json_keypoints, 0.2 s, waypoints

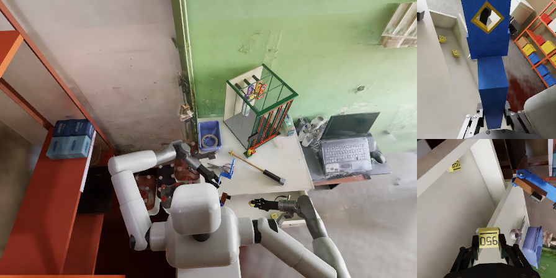R 177 -270 52, 26 78 -57, 32 48 82, 29. L 267 -81 133, -59 -72 -37, -75 33 57, 30. Camera -133 -25 1241, 52 -1 -85, -5 -100 -1
{"right": {"points": [145.5, -363.9, 120.0, 169.2, -281.9, 32.2, 184.8, -258.3, 72.0]}, "left": {"points": [338.4, 4.6, 177.1, 248.4, -73.1, 147.4, 285.8, -89.7, 118.9]}}

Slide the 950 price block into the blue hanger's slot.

{"right": {"points": [170.7, -356.8, 125.1, 205.2, -266.3, 53.6, 209.6, -256.7, 70.6]}, "left": {"points": [337.9, 4.7, 176.9, 259.3, -78.0, 138.6, 274.3, -84.6, 127.2]}}
